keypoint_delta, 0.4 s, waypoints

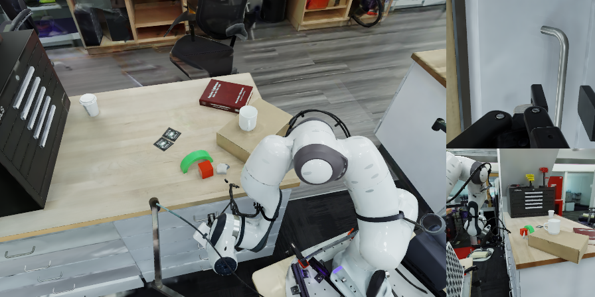R -51 1134 594, -16 63 76, 13 78 -61, 28. Camera 1057, 0 75 66, 100 0 0

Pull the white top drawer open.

R489538537502507495501499499
